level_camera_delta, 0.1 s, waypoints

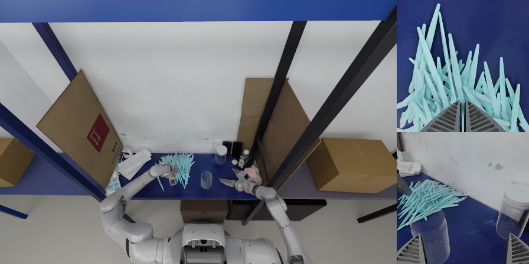R 183 1141 553, -56 53 64, 75 0 66, 107. L -190 1281 648, 5 91 42, -96 15 -22, 4. Camera 1358, -1 77 63, 100 1 0

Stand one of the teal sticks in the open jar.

R500500500500500500502 L527475492492492492497
